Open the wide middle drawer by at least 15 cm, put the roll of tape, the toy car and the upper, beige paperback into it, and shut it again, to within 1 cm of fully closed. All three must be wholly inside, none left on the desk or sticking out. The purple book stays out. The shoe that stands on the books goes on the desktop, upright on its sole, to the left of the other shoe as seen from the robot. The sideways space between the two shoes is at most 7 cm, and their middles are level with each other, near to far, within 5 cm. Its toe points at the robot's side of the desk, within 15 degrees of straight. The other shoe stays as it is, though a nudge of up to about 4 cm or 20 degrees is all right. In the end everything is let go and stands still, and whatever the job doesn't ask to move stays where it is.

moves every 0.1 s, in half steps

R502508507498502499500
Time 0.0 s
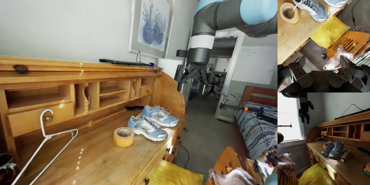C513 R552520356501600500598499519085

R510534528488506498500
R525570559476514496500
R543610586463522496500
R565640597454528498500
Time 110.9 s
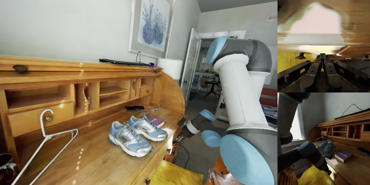C513 R573621415460587530559500581001

R519478487
R516476489499500497522
R514474490497500497522
R511472493496500494520
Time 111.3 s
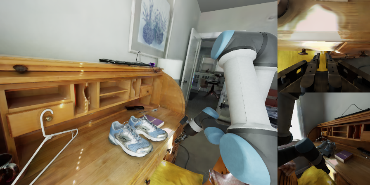C513 R576616413461587528559500581019

R511472493496500494540
R508470494497500495540
R509468492497500495540
R508468494496500494540
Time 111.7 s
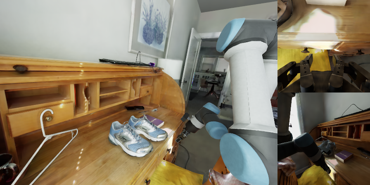C513 R578611412464589526559500581056

R511468493496500494535
R508468494496500494522
R508468494497500495510
R505480497
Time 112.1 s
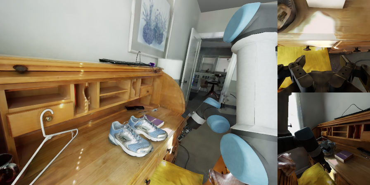C513 R579605411466591524559500581085

R503492499
hold
hold
hold
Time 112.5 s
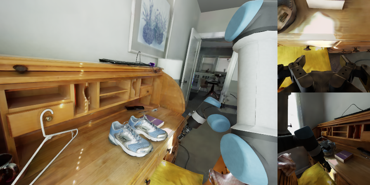C513 R579605411467591524559500581085

hold
hold
hold
hold
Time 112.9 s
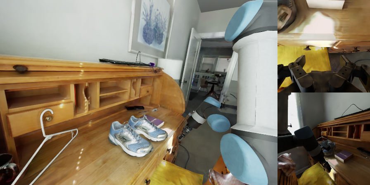C513 R579605411467591524559500581085

hold
hold
hold
hold
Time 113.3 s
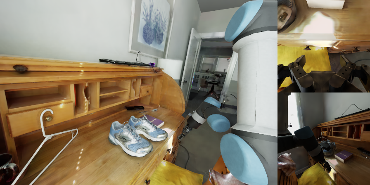C513 R579605411467591524559500581085

done
